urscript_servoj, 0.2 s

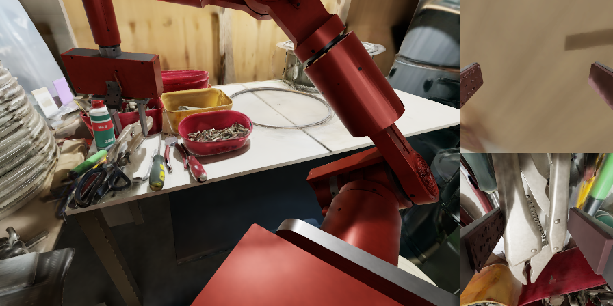R joints 45 97 -50 -40 -30 -94 86, 537 -283 88, 13 -6 -99, 82 57 7, 54. L joints -46 36 -4 -84 60 -132 -42, 312 479 94, -1 -2 -100, 1 100 -2, 94. Torso joints 360. Base. Head -54 34. Camera 82 -46 329, 48 -67 -56, -81 -58 0
servoj([0.7867, 1.6996, -0.8691, -0.7065, -0.5158, -1.6346, 1.4997]) # right
rq_move(109) # right
servoj([-0.8010, 0.6315, -0.0687, -1.4599, 1.0501, -2.2959, -0.7383]) # left
rq_move(0) # left
set_torso([0.360])
set_base([0.000, 0.000, 0.0000])
set_head([-0.9497, 0.5984])

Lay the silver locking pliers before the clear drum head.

servoj([0.8358, 1.6783, -0.9083, -0.7470, -0.5274, -1.6384, 1.4503]) # right
rq_move(219) # right
set_base([0.000, 0.000, 0.0005])
set_head([-0.9479, 0.5983])
